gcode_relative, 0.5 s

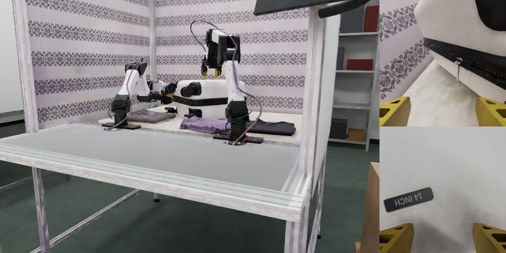R 398 -11 242, 39 27 -88, 58 -81 1, 50. L 532 294 105, 45 -89 -1, -82 -41 -40, 56. Camera -1213 -687 312, 88 44 -20, 45 -89 0

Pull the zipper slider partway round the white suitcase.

T1 G91 G1 X-0.8 Y-0.3 Z-2.3 A-0.4 B0.4 C0.1 S50.0
T2 G91 G1 X0.3 Y-0.8 Z0.4 A-0.1 B0.1 C-0.1 S55.6
